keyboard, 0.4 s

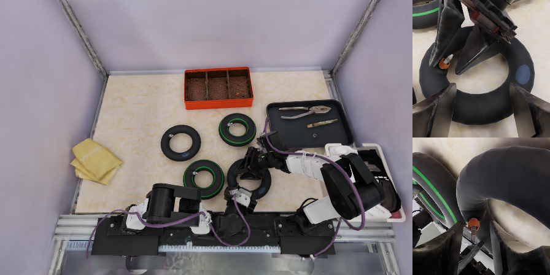R 98 933 352, -67 73 15, 68 68 -27, 33. L 113 925 284, 48 10 87, 88 -2 -48, 65. Camera 979, -3 88 48, 100 4 0

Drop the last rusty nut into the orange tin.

-
